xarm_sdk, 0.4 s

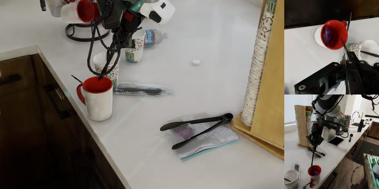R 540 220 238, -8 46 -89, 44 82 38, 3. Camera -66 -501 756, 57 58 -58, 71 -70 -1
arm.set_servo_cartesian([540.0, 219.8, 237.6, 156.9, -15.5, 158.4])
arm.set_gripper_position(27)

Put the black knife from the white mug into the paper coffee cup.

arm.set_servo_cartesian([583.1, 245.8, 278.7, 161.6, -11.5, 171.9])
arm.set_gripper_position(0)
